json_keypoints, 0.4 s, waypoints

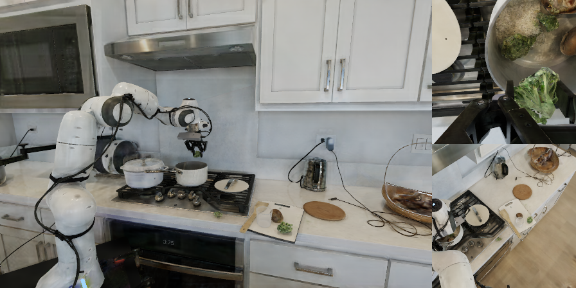R 635 283 225, 22 17 -96, -61 79 0, 44. Camera 54 -817 515, 54 83 -18, 84 -55 -1
{"arm": {"points": [609.2, 262.7, 340.0, 654.8, 258.0, 224.6, 615.6, 308.8, 224.9]}}

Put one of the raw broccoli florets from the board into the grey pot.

{"arm": {"points": [595.7, 288.4, 339.4, 628.7, 301.0, 224.1, 612.9, 319.6, 224.2]}}
